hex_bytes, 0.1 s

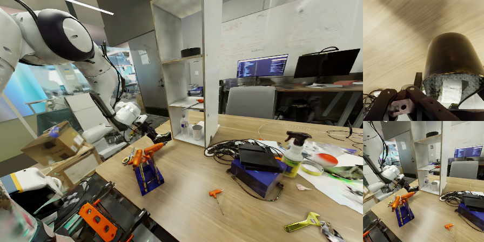R -220 441 699, 56 82 10, -25 6 97, 63. Camera 552, -4 42 91, 99 10 0

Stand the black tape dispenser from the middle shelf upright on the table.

8638008638247E282DB78
